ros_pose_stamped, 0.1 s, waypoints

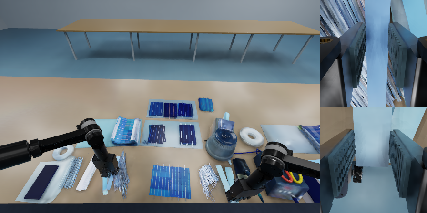R 296 -355 54, 0 0 -100, 9 -100 0, 30. L 411 263 49, 1 6 -100, 7 100 6, 19. Base. Camera 107 -2 839, 74 0 -68, 0 -100 0
right_pose: {position: {x: 0.2961, y: -0.3548, z: 0.0536}, orientation: {x: 0.999, y: 0.043, z: -0.003, w: 0.002}}
right_gripper: {position: 0.0295}
left_pose: {position: {x: 0.4113, y: 0.2627, z: 0.0490}, orientation: {x: 0.037, y: 0.999, z: 0.030, w: 0.002}}
left_gripper: {position: 0.0192}
base: {forward: 0.0000, left: 0.0000, turn_left: 0.000}

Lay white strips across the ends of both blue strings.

right_pose: {position: {x: 0.2982, y: -0.3509, z: 0.0538}, orientation: {x: 0.998, y: 0.059, z: -0.003, w: 0.002}}
right_gripper: {position: 0.0275}
left_pose: {position: {x: 0.4087, y: 0.2577, z: 0.0494}, orientation: {x: 0.056, y: 0.998, z: 0.028, w: 0.002}}
left_gripper: {position: 0.0177}
base: {forward: -0.0001, left: 0.0000, turn_left: 0.001}
